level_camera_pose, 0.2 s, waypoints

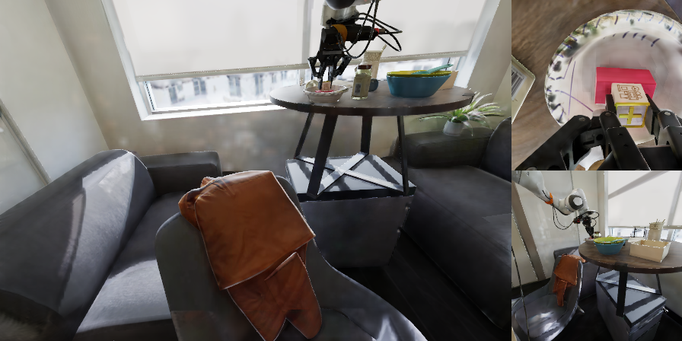R 234 91 766, -1 97 26, -100 0 -5, 30. Camera 144, -3 47 88, 100 6 0
R558523442499597526400500495030

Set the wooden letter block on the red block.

R558523442499597526400500495007
